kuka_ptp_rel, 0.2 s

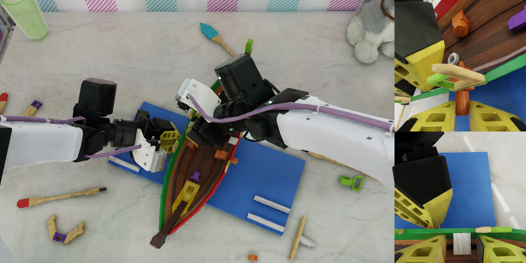R joints 37 108 70 -13 -21 -23, 349 26 93, 26 63 -73, 92 -39 0, 26. L joints -16 108 47 11 56 98, 330 68 67, 11 -89 -43, -64 27 -72, 11. Camera 12 2 714, 46 3 -89, 1 -100 -2

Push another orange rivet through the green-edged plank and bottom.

R: GRIP(26.9)
L: PTP_REL {A1 0.03, A2 0.07, A3 0.14, A4 -0.17, A5 0.03, A6 0.09}
L: GRIP(0.0)
